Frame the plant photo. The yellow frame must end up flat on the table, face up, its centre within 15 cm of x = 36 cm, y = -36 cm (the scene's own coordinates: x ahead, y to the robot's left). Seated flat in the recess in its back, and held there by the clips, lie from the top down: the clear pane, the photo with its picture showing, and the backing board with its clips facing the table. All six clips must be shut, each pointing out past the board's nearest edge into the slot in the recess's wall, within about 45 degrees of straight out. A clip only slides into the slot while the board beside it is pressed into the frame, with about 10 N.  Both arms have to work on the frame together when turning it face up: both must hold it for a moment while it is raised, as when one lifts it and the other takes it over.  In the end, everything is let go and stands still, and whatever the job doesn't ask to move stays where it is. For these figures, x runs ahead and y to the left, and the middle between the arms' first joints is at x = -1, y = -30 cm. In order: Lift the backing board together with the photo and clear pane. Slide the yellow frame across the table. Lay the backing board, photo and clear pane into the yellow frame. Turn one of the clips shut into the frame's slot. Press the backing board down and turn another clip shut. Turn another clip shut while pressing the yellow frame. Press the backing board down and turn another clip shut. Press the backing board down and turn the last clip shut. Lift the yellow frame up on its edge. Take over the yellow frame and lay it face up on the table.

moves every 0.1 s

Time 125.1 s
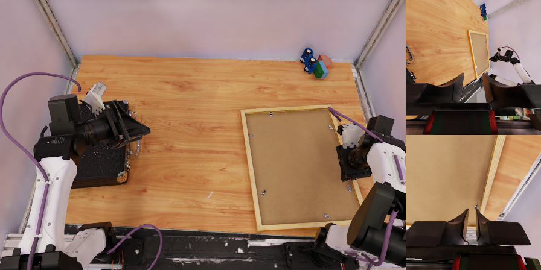C559 R604725349502596529599494513020 L455675362569543557561422485051

R512510484499512501500
R510509487499510501500
R508508489499508501500
R506507491499507501500
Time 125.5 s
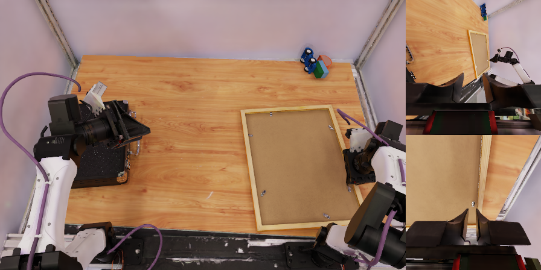C559 R607726346503596528600495506020 L455675362569543557561422485051

R503510492499505501500
R501513493499504501500
R500515493499504501500
R500513493499504501500
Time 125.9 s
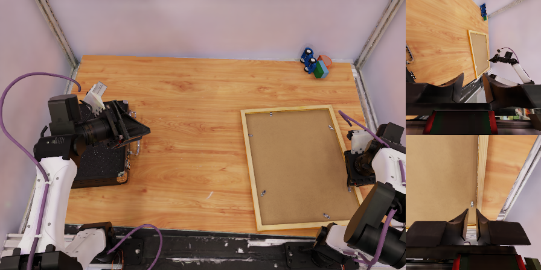C559 R608727345504596528600495504020 L455675362569543557561422485051

R500511494499503501500
R500509495499503501500
R499509495499503501500
R499509494498503501500
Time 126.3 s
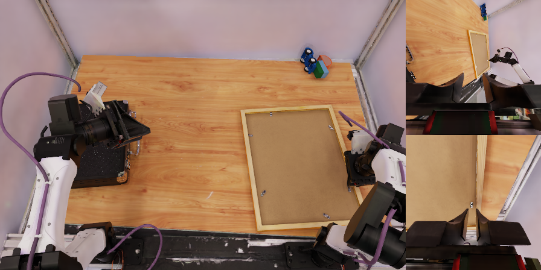C559 R608728346505596529600494503020 L455675362569543557561422485051

R499509493498503501500
R499507494498503501500
R500504496
R500502499
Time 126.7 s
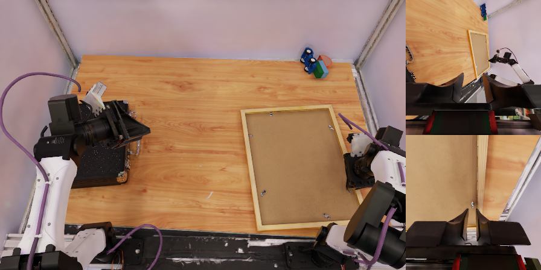C559 R608729344505596528600495501020 L455675362569543557561422485051

hold
hold
hold
R500503500498500502500
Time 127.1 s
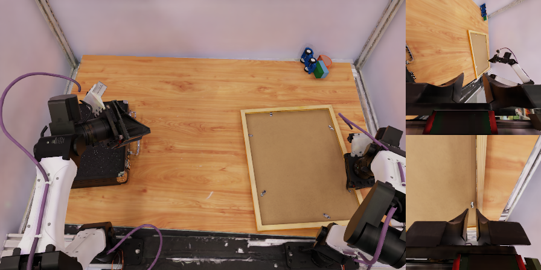C559 R608730344505596527600495500020 L455675362569543557561422485051

R500505501497501503500
R499507500496501503500
R499506501497500503500
R499503502498500502500
